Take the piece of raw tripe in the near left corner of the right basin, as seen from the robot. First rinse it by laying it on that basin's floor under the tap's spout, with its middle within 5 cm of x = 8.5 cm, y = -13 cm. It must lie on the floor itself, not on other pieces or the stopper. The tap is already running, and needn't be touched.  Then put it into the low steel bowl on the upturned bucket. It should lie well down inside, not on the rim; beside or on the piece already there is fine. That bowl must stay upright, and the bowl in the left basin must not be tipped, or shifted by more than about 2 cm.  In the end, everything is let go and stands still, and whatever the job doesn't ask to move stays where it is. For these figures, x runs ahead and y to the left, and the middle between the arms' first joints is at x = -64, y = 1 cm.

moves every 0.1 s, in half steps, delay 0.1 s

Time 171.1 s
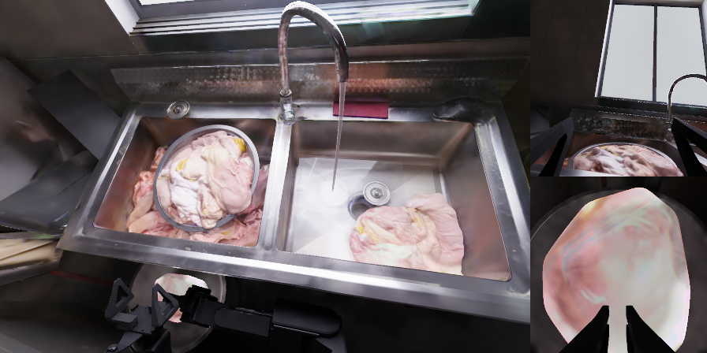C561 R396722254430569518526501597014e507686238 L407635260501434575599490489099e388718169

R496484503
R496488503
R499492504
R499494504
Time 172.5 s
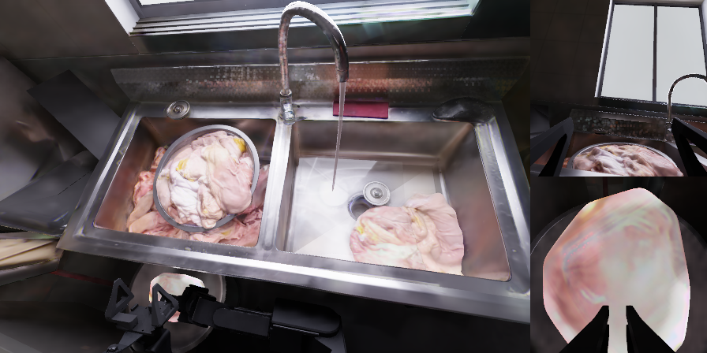C561 R393720254427566519524499597014e506685239 L407635260501434575599490489099e388718169

R490592498495504493490
R491600495495502495490
R487600492493502495490
R491592491495502493490
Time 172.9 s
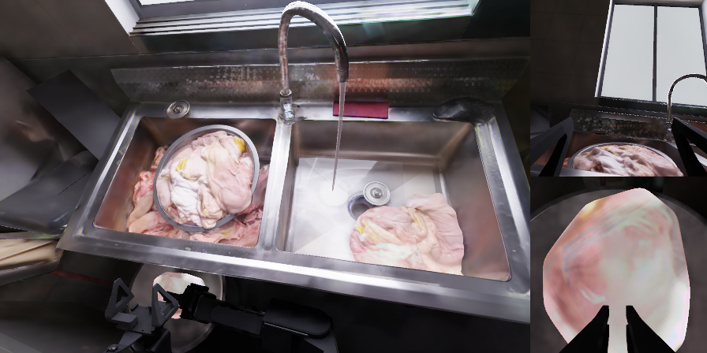C561 R389732256427566519525499597014e501687237 L407635260501434575599490489099e388718169

R495582493495502495490
R499572492495502495490e480526475
R500562490495502495490e484526474
R500552488493504497490
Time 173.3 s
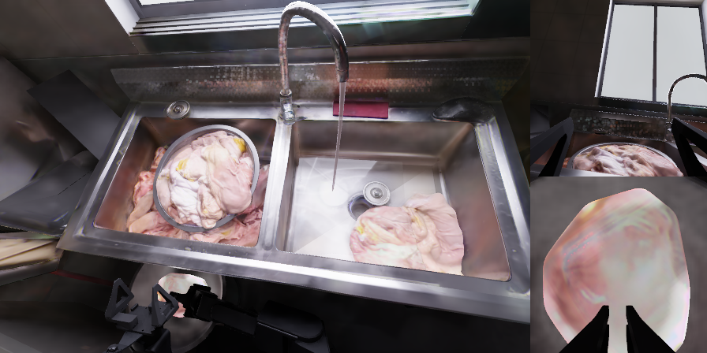C561 R388743256428567519524498597014e496690235 L407635260501434575599490489099e388718169

R501542492
R501536492
R500538486
R502538484
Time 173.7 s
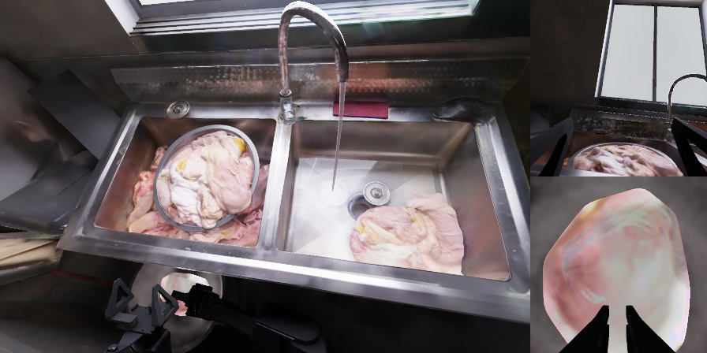C561 R387747258428567520526499597014e494691233 L407635260501434575599490489099e388718169

R501538482
R502538484
R502534484
R503530481
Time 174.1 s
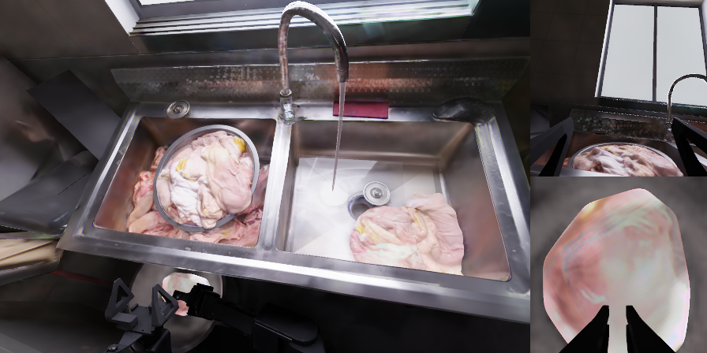C561 R387750258429567520526499597014e493692233 L407635260501434575599490489099e388718169

R503524481
R501522482
R501522482
R501522482
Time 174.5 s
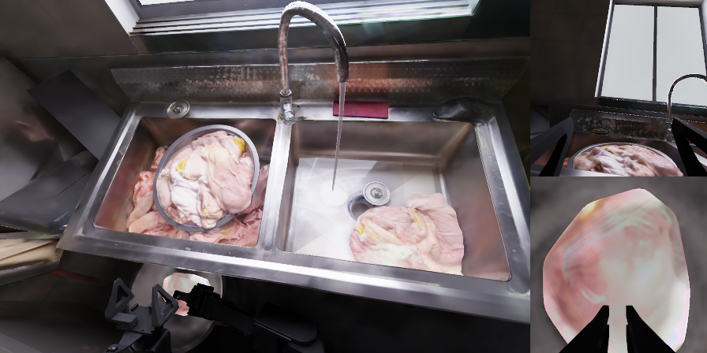C561 R387751257429567520526499597014e493692232 L407635260501434575599490489099e388718169

R502516486
R501508492
hold
hold
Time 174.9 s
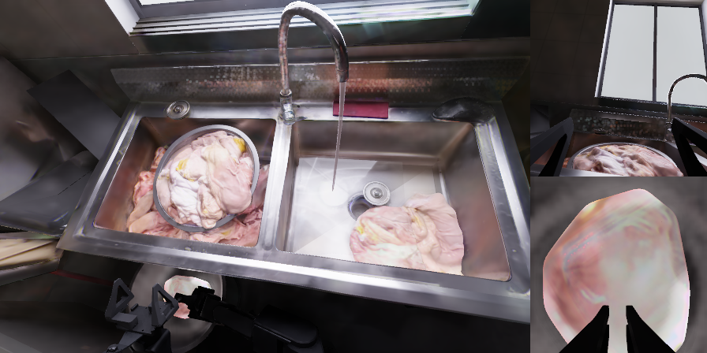C561 R387753255429568519526500597014e493693231 L407635260501434575599490489099e388718169

R500502500500500500536
R500502500500500500536
R502502500500500500530
R506506501500500498509
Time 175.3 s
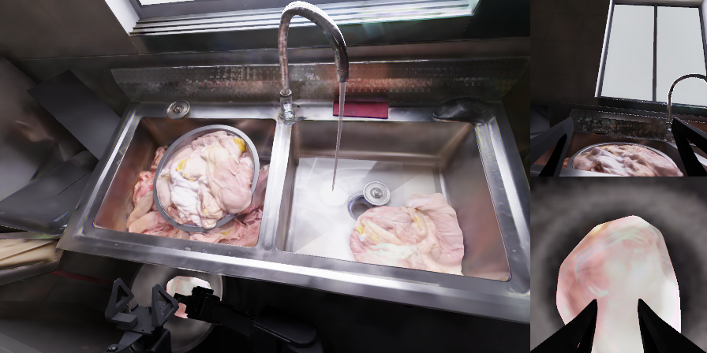C561 R386752255428567519525500597044e492693231 L407635260501434575599490489099e388718169

R510508502
R510508502
R507506503
R516484502
R522462501
R534428495
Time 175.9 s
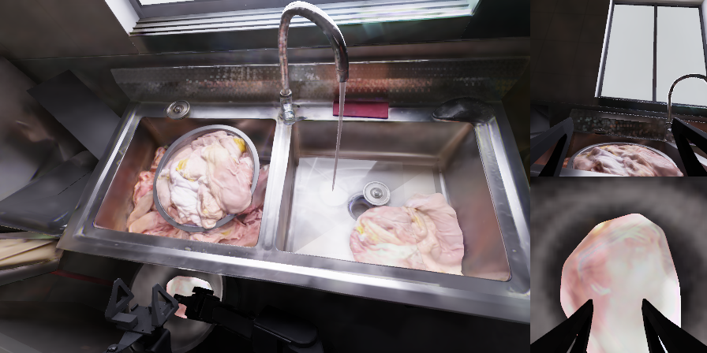C561 R388752254430569518525500597048e494693231 L407635260501434575599490489099e388718169

R538404494
R549396490503498508500
R556402483503498508500
R559422479503498506500e578500492
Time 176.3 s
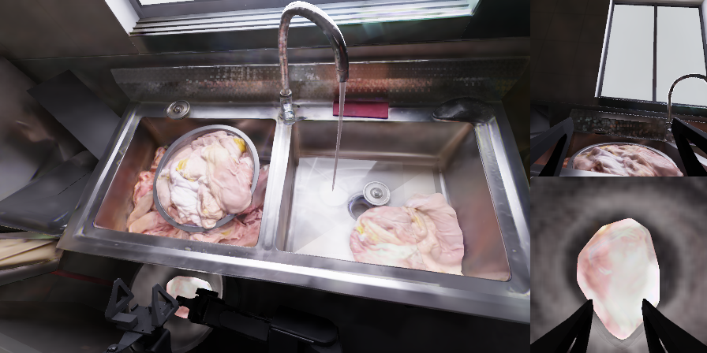C561 R397738252430569519526500596048e507693232 L407635260501434575599490489099e388718169

R556432481503498506500e569500489
R529456490
R509478491
R497490496
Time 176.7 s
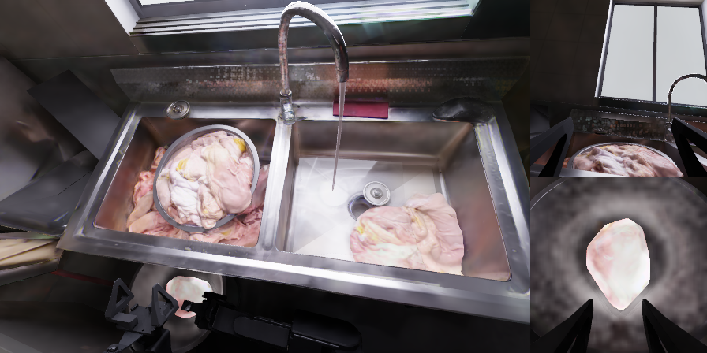C561 R407729249429568519526500597048e518692231 L407635260501434575599490489099e388718169

R495492497
R496492499
R496494499
R498494500
R498496500
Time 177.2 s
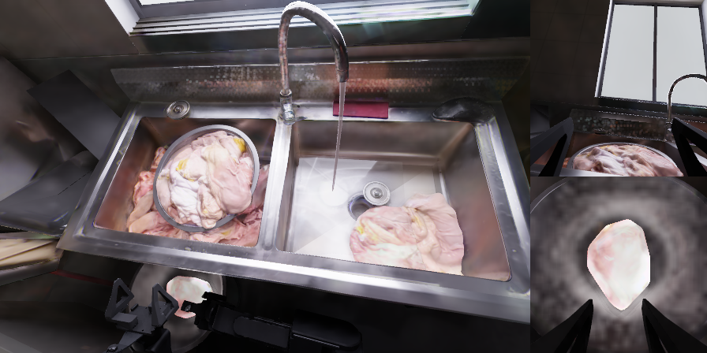C561 R407729249429568519526500597048e518692231 L407635260501434575599490489099e388718169

hold
hold
hold
hold
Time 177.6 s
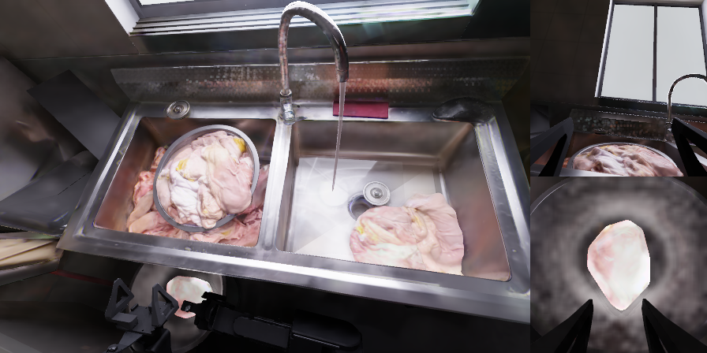C561 R407728249429567519526500597048e518692231 L407635260501434575599490489099e388718169

hold
hold
hold
hold
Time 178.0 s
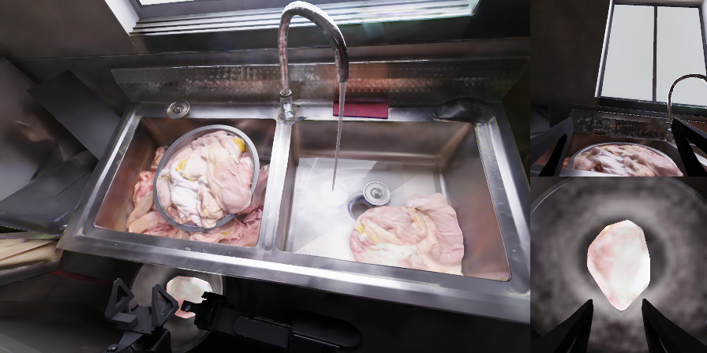C561 R407728249429567519526500597048e518692231 L407635260501434575599490489099e388718169

hold
hold
hold
hold
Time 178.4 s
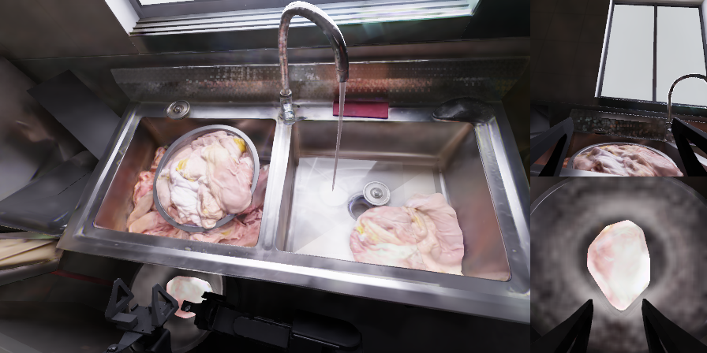C561 R406728249429567519526500597048e518692231 L407635260501434575599490489099e388718169

done
